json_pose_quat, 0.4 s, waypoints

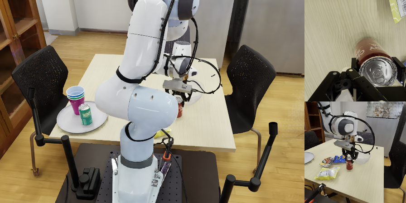R 490 -140 82, 0 0 -100, 23 97 0, 58. Camera -620 -103 919, 80 7 -60, 9 -100 0
{"arm": {"position": [0.490, -0.140, 0.082], "rotation": [0.001, 0.116, 0.993, 0.000], "gripper": 0.058}}

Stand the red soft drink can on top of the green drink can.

{"arm": {"position": [0.483, -0.131, 0.144], "rotation": [0.000, 0.108, 0.994, 0.001], "gripper": 0.019}}
